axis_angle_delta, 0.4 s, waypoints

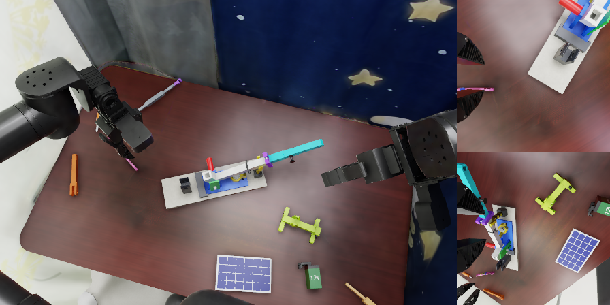R 407 -134 277, -8 50 -86, -57 68 45, 29. L 409 328 125, -12 -12 -99, -84 54 4, 30. Camera 148 14 969, 35 9 -93, 26 -97 0

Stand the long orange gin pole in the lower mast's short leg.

right position: 0.0 0.0 0.0; gripper: 3.0
left position: -2.7 14.6 -4.2; rotation: 0.42 0.04 -0.91 28.1; gripper: 3.1
